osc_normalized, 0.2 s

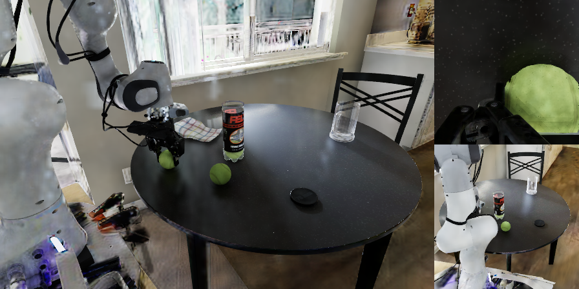R 395 133 26, 1 0 -100, -40 92 0, 65. Camera 10 -572 490, 59 67 -46, 74 -67 -4

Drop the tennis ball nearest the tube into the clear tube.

[0.051, -0.032, 0.280, -0.005, -0.001, -0.001, 0.43]
